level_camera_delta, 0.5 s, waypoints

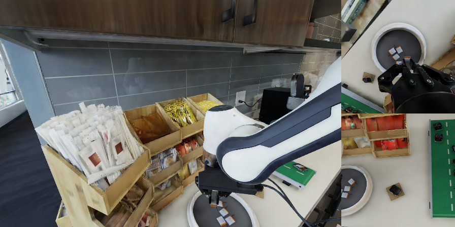R 134 454 366, 0 100 0, -98 0 19, 21. Camera 528, -1 32 95, 100 4 0

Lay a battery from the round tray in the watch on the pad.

R599501546500414500479
